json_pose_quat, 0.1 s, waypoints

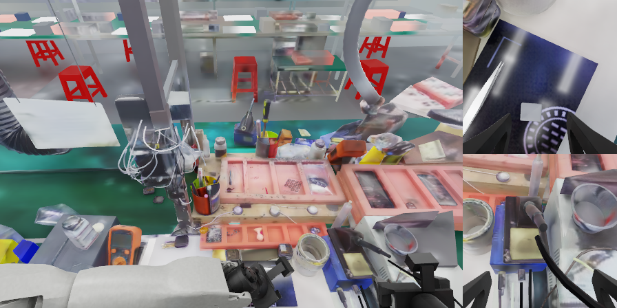R 360 -319 221, 79 -9 -61, 0 -99 14, 89. L 393 -47 47, 23 -44 -87, -89 -45 0, 50. Base. Camera 158 60 789, 74 1 -67, 1 -100 0
{"right": {"position": [0.360, -0.319, 0.221], "rotation": [0.063, 0.897, 0.031, 0.437], "gripper": 0.089}, "left": {"position": [0.393, -0.047, 0.047], "rotation": [0.133, 0.823, -0.506, 0.219], "gripper": 0.050}, "base": [0.000, 0.000, 0.000]}

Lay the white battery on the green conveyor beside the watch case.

{"right": {"position": [0.360, -0.318, 0.221], "rotation": [0.062, 0.897, 0.031, 0.437]}, "left": {"position": [0.395, -0.043, 0.038], "rotation": [0.131, 0.824, -0.506, 0.218]}}
